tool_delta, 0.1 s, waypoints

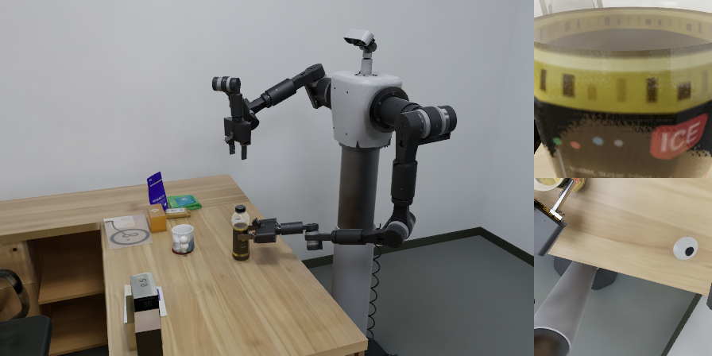R -119 577 1872, 1 100 1, -60 -1 80, 80. L -101 869 1731, -99 13 7, 7 0 100, 67. Camera 983, 0 34 94, 100 0 0

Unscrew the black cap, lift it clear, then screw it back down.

R500506494500502501500 L500502499500500500459
